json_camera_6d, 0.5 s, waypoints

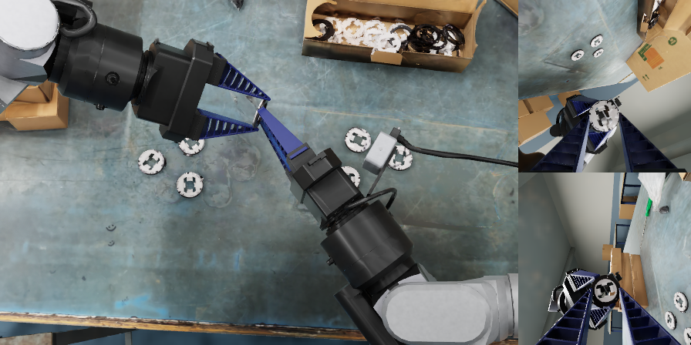R 9 -67 749, -54 -82 19, 3 21 98, 36. L -4 -75 747, 88 20 43, 35 -89 -30, 39. Camera 862, 1 -29 -96
{"right": {"position": [0.009, -0.067, 0.749], "rotation": [0.840, -0.535, 0.092, 0.026, 0.208, 0.978], "gripper": 0.036}, "left": {"position": [-0.004, -0.075, 0.747], "rotation": [-0.322, -0.412, 0.852, 0.351, -0.888, -0.296], "gripper": 0.039}}

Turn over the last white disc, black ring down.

{"right": {"position": [0.010, -0.066, 0.749], "rotation": [0.840, -0.535, 0.093, 0.025, 0.209, 0.978], "gripper": 0.054}, "left": {"position": [-0.004, -0.075, 0.747], "rotation": [-0.322, -0.409, 0.854, 0.353, -0.889, -0.293], "gripper": 0.000}}
